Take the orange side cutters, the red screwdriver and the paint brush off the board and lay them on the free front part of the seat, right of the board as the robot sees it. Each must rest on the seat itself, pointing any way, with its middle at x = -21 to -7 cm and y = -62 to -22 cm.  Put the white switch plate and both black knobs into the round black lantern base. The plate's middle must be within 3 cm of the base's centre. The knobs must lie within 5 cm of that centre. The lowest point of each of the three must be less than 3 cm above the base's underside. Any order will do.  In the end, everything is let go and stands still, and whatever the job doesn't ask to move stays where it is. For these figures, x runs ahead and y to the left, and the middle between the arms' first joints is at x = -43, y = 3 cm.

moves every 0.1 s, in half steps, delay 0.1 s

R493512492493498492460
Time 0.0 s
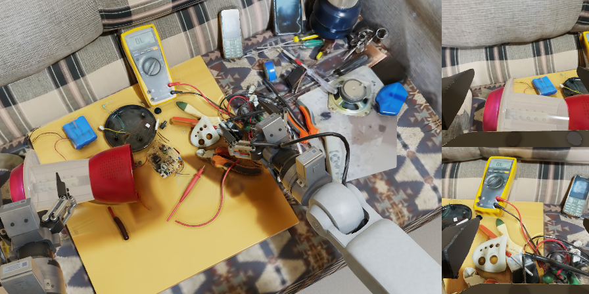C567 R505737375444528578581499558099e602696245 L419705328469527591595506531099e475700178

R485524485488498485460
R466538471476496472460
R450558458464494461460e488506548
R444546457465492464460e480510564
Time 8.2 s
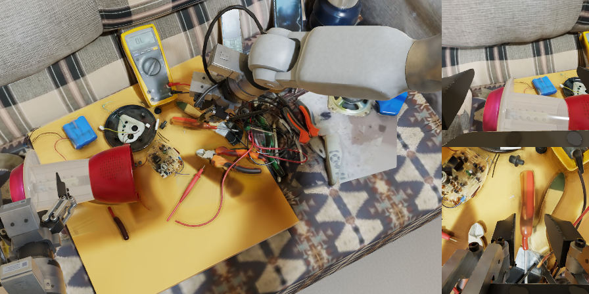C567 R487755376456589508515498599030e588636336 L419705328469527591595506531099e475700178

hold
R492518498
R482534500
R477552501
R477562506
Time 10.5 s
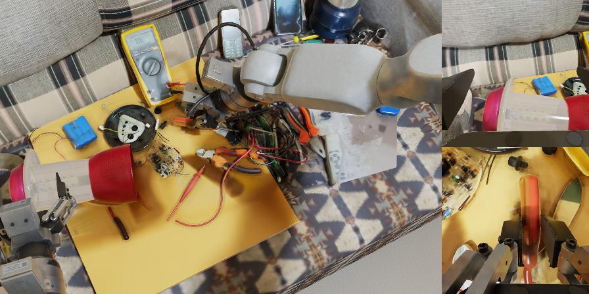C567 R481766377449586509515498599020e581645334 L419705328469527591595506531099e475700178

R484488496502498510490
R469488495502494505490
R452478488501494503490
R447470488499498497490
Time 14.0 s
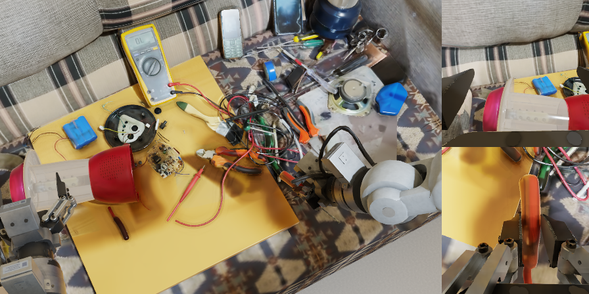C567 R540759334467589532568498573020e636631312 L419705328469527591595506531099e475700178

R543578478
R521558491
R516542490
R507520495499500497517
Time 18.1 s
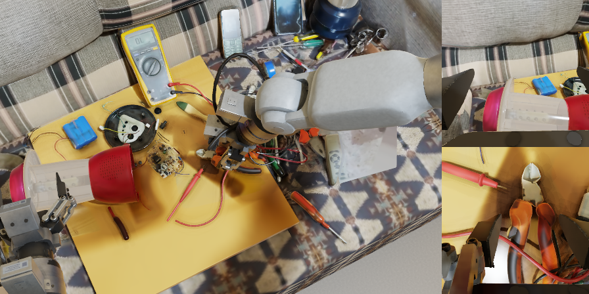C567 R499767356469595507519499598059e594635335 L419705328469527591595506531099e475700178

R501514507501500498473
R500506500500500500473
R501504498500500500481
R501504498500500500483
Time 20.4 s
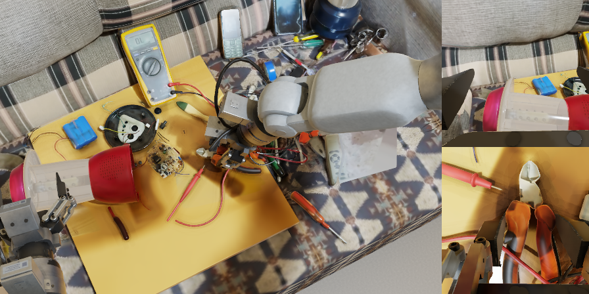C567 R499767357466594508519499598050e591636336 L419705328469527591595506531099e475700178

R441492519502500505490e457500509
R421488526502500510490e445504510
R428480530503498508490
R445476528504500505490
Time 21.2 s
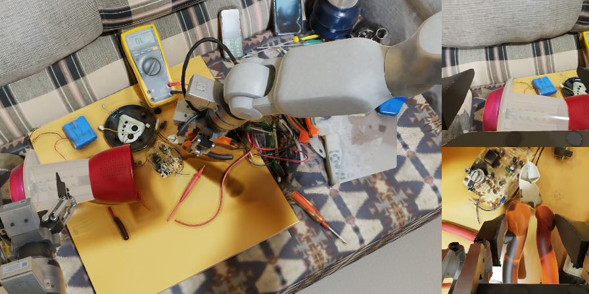C567 R481757363464593508518499598050e581632338 L419705328469527591595506531099e475700178

R496480500e490472506
R492488503e488478505
R496494503
hold
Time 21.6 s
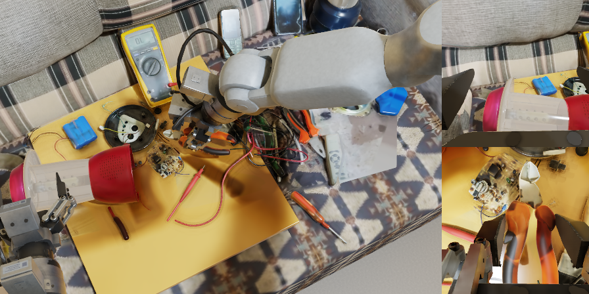C567 R481755363465593508519499598050e580629339 L419705328469527591595506531099e475700178

R497496501
R496496503
R497496501
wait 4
R516500495
R532500490500504500490
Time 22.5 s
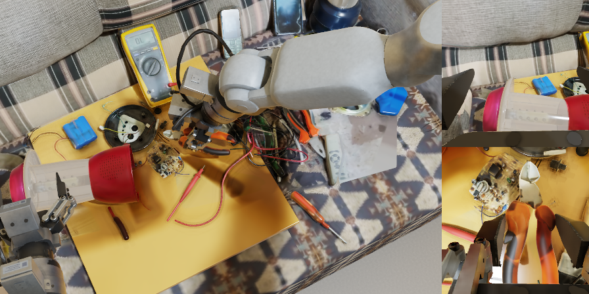C567 R482755362464593508519499598050e583628339 L419705328469527591595506531099e475700178

R572502475499510497490
R599502457499512497490e580474490
R615504445497512496490e591472482
R617504441497512496490
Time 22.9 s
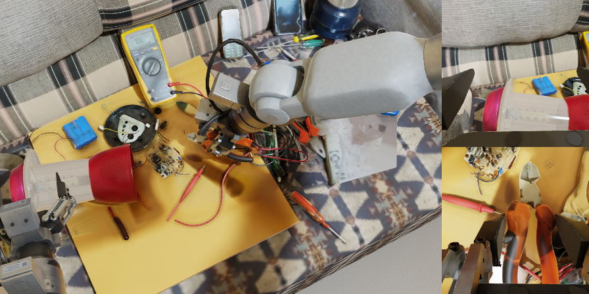C567 R500755358466593512528498596050e597625336 L419705328469527591595506531099e475700178

R616502443496514498490
R616502443496514498490
R615502445496514498490
R617502444496514498490
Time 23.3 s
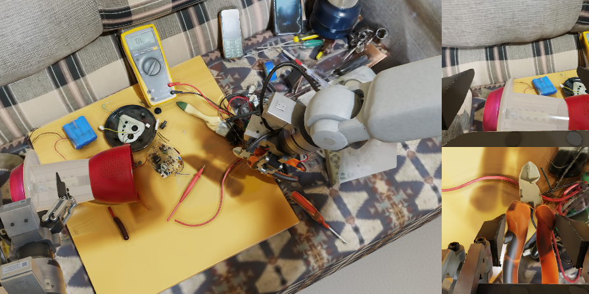C567 R524755349469594514538499592050e617621328 L419705328469527591595506531099e475700178

R616502446498514499490
R616502446499514497490
R614504447497514496490
R609506447496514498490
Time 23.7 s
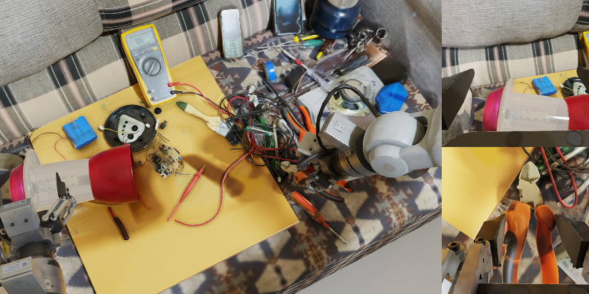C567 R548755340472595517548498588050e633619316 L419705328469527591595506531099e475700178

R588534458498510499490
R569562464
R552574473
R542576481
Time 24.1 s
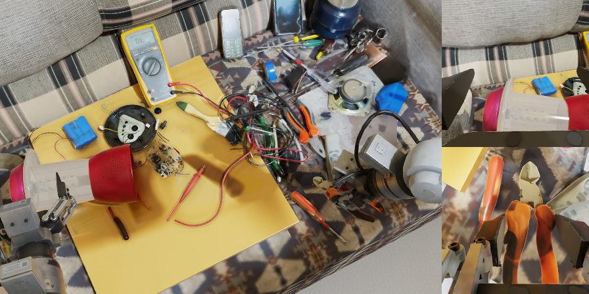C567 R562764334473594519552499585050e639619310 L419705328469527591595506531099e475700178

R522554489
R515538492
R507520495498500499514
R505510494498500499512e502508496
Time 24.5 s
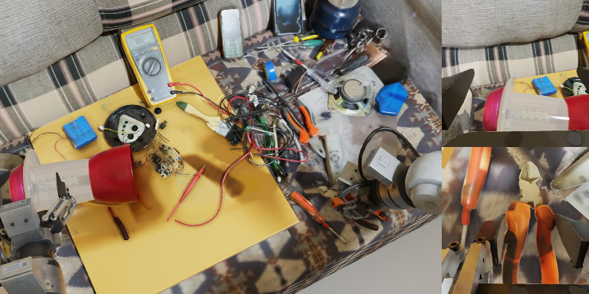C567 R564771333473594518552499585051e636622313 L419705328469527591595506531099e475700178

R505504494498500499509
R507504495
R505504496
R505504494
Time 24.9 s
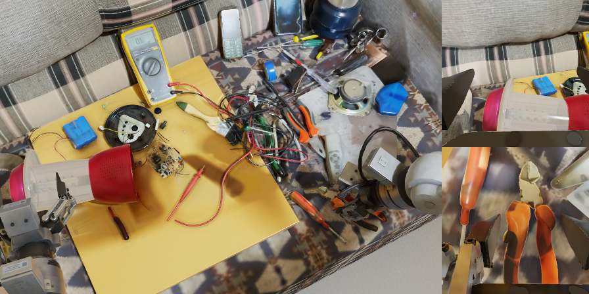C567 R564771333473595518552499585060e637623313 L419705328469527591595506531099e475700178

R505504494
R505504496
R504502497
hold
hold
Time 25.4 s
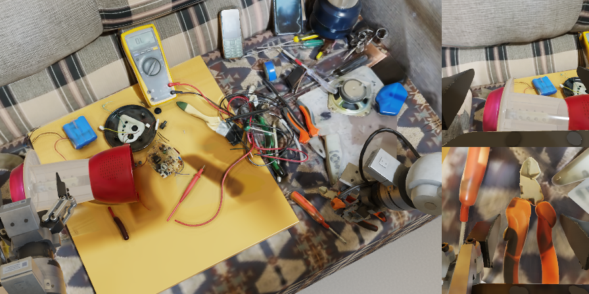C567 R564772333473595518552499585060e638622312 L419705328469527591595506531099e475700178

hold
R500480500
R500460500
R474438511
R451430520503498504500
R410448543504494509474
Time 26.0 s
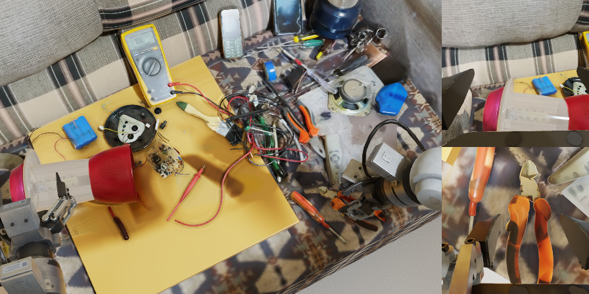C567 R562762333474595517552499586060e638620311 L419705328469527591595506531099e475700178

R386474553506492510474
R373488562506490510482
R375492566506490510495e435534556
R376492568507490508500e434538549
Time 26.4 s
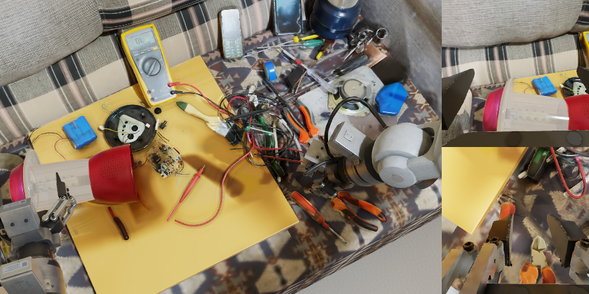C567 R538759344466593518546500589035e629623320 L419705328469527591595506531099e475700178

R375494566504492509500
R374494565504490509500
R377494567507490508500
R377494567506492510500
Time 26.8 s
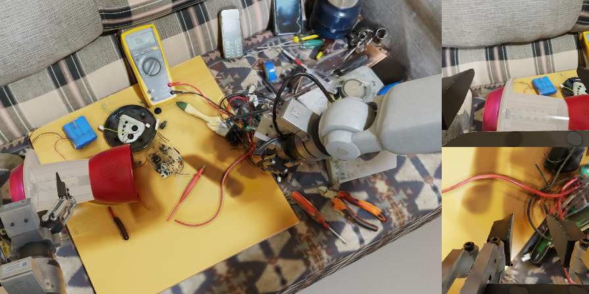C567 R513758355460590517538499592035e613629329 L419705328469527591595506531099e475700178

R377494567504492509500
R379496567505492507500e415538523
R376494568507492508500e415540516
R391494562504494509500
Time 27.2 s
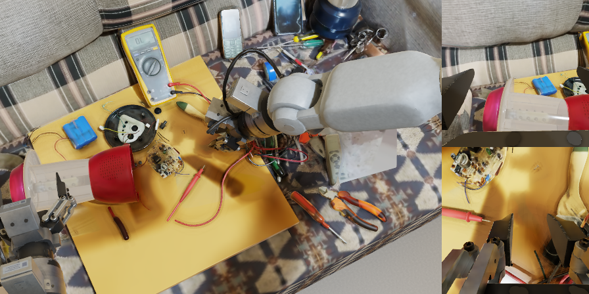C567 R488758366453587516532499595035e595635335 L419705328469527591595506531099e475700178

R404494558504496509500
R437496546504498505500
R461498527
R483498516
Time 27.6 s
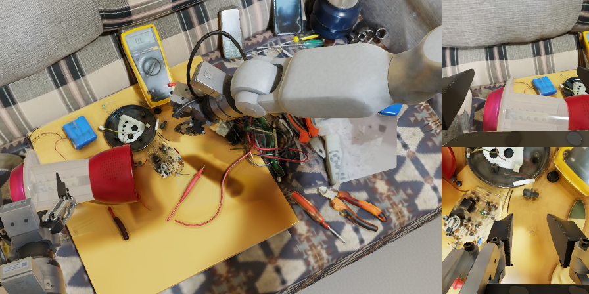C567 R474758374450585517529498596035e583639336 L419705328469527591595506531099e475700178

R492496507
R496496503
R497496501
R496496503
R495496502
R497496501
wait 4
R489514503
R478530507501500503500
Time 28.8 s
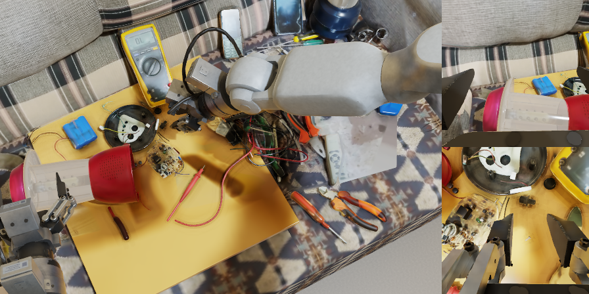C567 R472758375450585517529498596035e580640336 L419705328469527591595506531099e475700178

R471548508
R472558510
R480544512
R490530511
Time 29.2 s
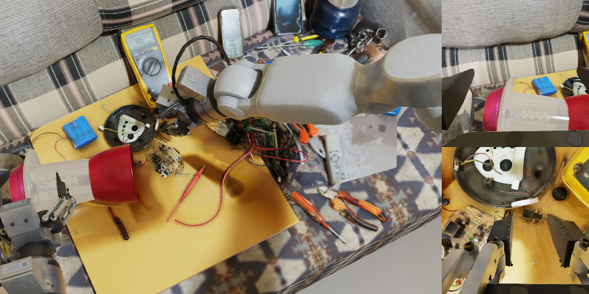C567 R465766376448584517529499596035e573646334 L419705328469527591595506531099e475700178

R500516509501500498472
R501508503501500498472
R504504500501500498481
R503504499501500498486
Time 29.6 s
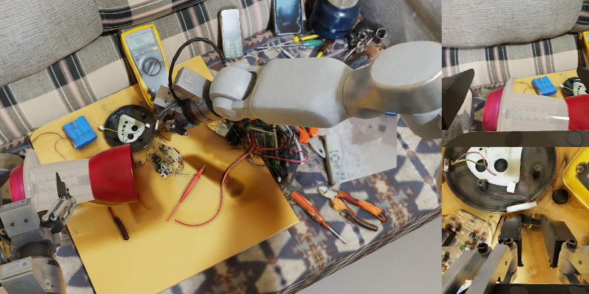C567 R465768377449584518530498596021e570647334 L419705328469527591595506531099e475700178

R504504497500498500486
R504504497500498500486
R504504500
R504504502
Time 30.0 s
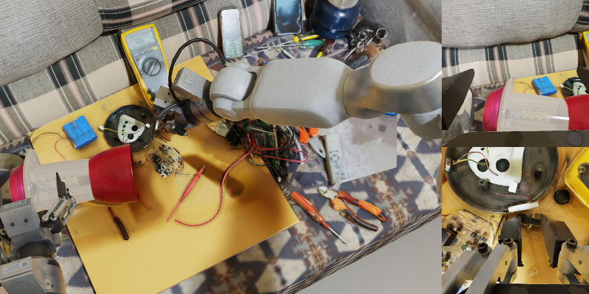C567 R465768377448584517529498596021e570647334 L419705328469527591595506531099e475700178

R504504502
R503504499
R502504496
R502502496
R502502496
R502502496
R501502498
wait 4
R501484498
R501466498
R480448503501498503490
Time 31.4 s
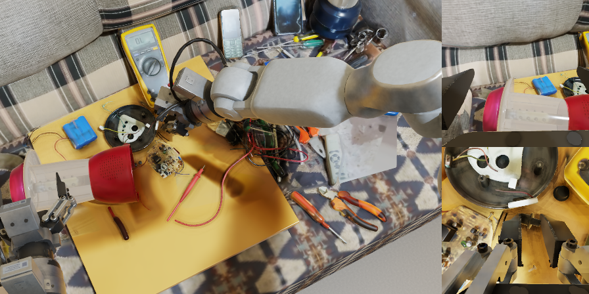C567 R467767376450585516528498596021e570646334 L419705328469527591595506531099e475700178

R452434509503496508490
R413452506504488518490
R382472506504482522490
R389488510506484519490
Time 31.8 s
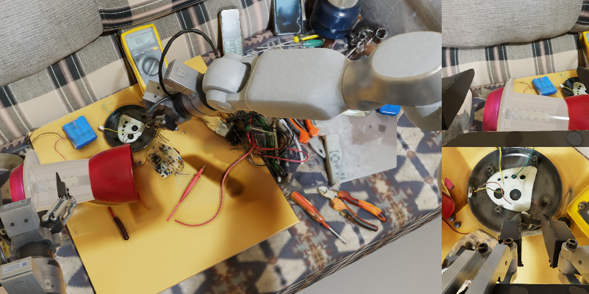C567 R452760374441580512519499598021e565646333 L419705328469527591595506531099e475700178

R406490521507488517490e425542470
R437490521504494513490e449534473
R458488521502498510490
R479486518502500505490
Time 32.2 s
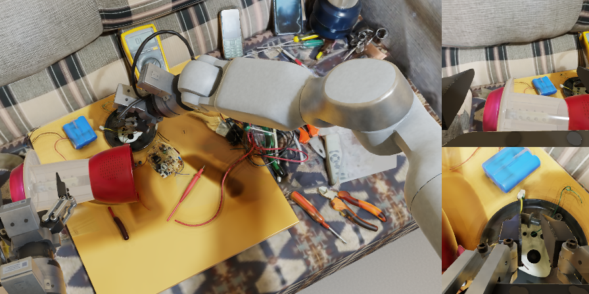C567 R439761375434575509512499599021e554652329 L419705328469527591595506531099e475700178

R488486514
R493486510
R491486509
R491486509
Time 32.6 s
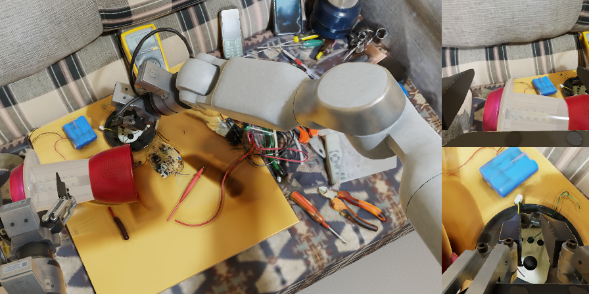C567 R439760376434575509512498599021e552652328 L419705328469527591595506531099e475700178

R492488507
R495492506
R495494504
R497498501
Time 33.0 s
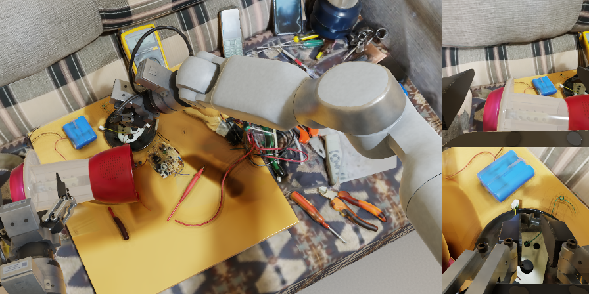C567 R438759377433574510512498599021e551653328 L419705328469527591595506531099e475700178

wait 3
R498518499
R498538499
R504548497
R510542503
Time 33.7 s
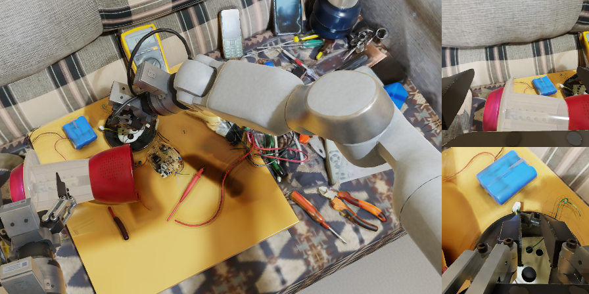C567 R436764376432573509512499599021e548655325 L419705328469527591595506531099e475700178

R511524506503500499514
R510512503501500498508
R506508501501500498505
R504506500
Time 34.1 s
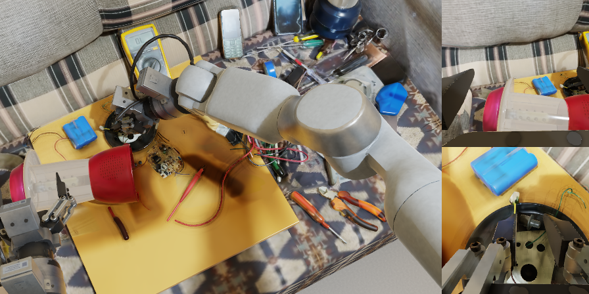C567 R437766377433573510513498599028e545658323 L419705328469527591595506531099e475700178

R504506497
R505506496
R504506497
R503504499
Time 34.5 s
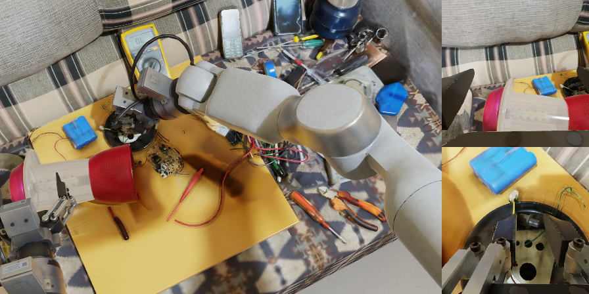C567 R437766377433573510512498599028e545658323 L419705328469527591595506531099e475700178

hold
hold
hold
R500482500
R500462500
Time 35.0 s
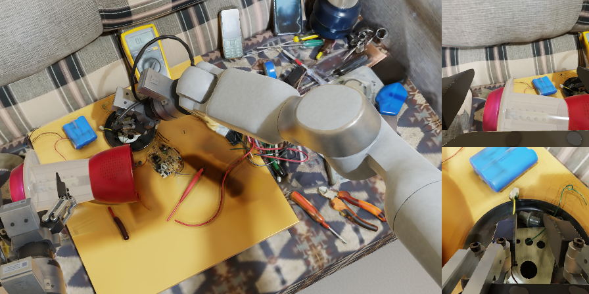C567 R438766376433574510513498599028e547657324 L419705328469527591595506531099e475700178

R502454501
R505458496499502502500
R529472497499518502500
R546480499500532504500
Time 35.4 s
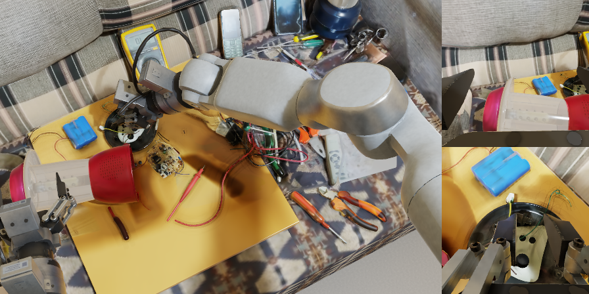C567 R442759379434574516519496598028e559653329 L419705328469527591595506531099e475700178

R575492490500546509500e622520503
R594498484500556509500e630538485
R593504479497550510500
R571494481499542511500
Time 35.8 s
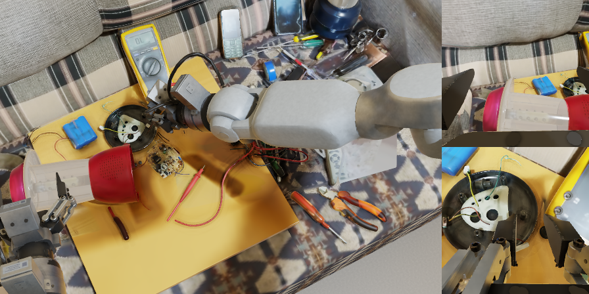C567 R461760382442570541554495584028e579656329 L419705328469527591595506531099e475700178

R548494491499530506500
R528498490498518504500
R508492497498508504500
R501496498
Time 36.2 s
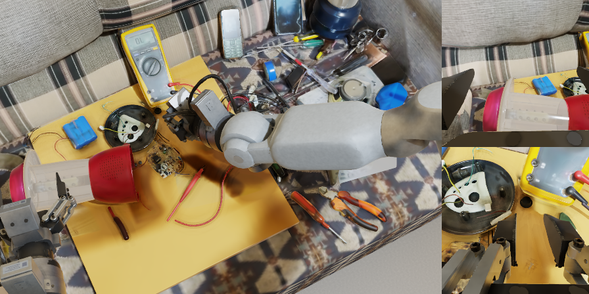C567 R468759381448569550567497574028e587659326 L419705328469527591595506531099e475700178

R497496501
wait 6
R492510507500500500495
R483522516500500500495
R477532526
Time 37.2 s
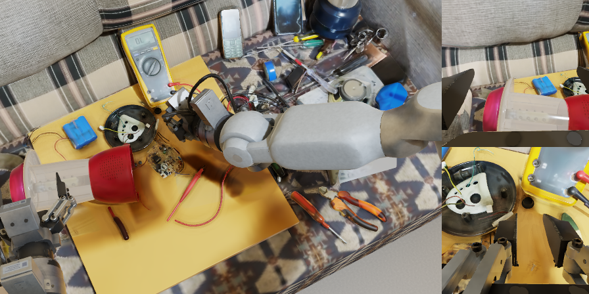C567 R466760382447569549567498575025e584660326 L419705328469527591595506531099e475700178

R476540533
R485532528
R493524521
R498518517
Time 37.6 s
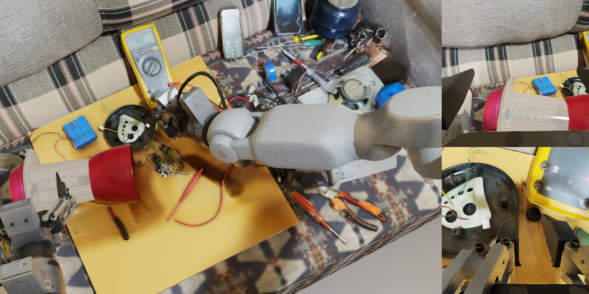C567 R461766387447569549567498574024e576663325 L419705328469527591595506531099e475700178

R494514511
R499508506503500499482
R503504504503500499482
R504506500501500498489
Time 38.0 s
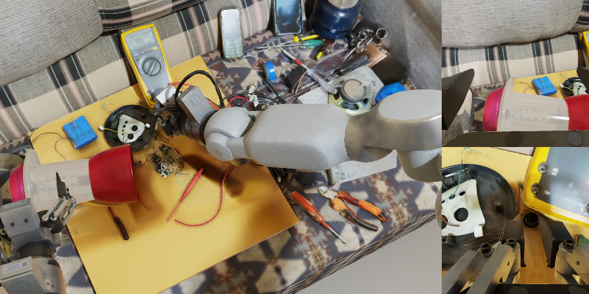C567 R460767388447568550567498574011e574664324 L419705328469527591595506531099e475700178

R504506500
R504504500
R504504500
R504504500
R503504499
R503504499
R503504499
R503504499
R503504499
R503504499
R503504499
R503504499
R503504499
R503504499
R503504499
R503504499
R512492490
R521482482
R513456484
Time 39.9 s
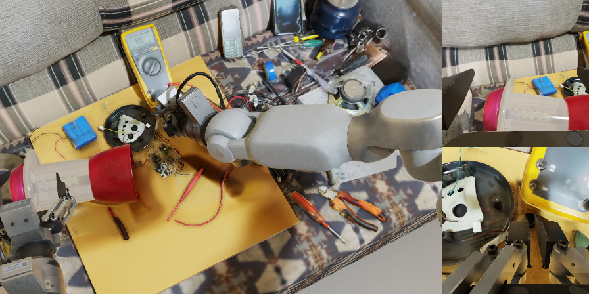C567 R464767387448569551567496574011e576663325 L419705328469527591595506531099e475700178

R497432489
R466436496496496500490
R447454502491494495490
R423474505489490490490
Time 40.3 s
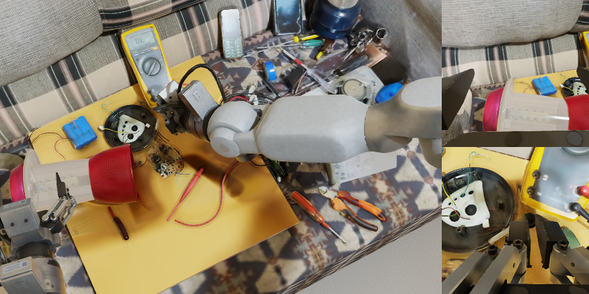C567 R461759384450573546565497576011e577659327 L419705328469527591595506531099e475700178

R415490512487490486490
R436492514489494490490e421494499
R464494517497496494490
R487496516
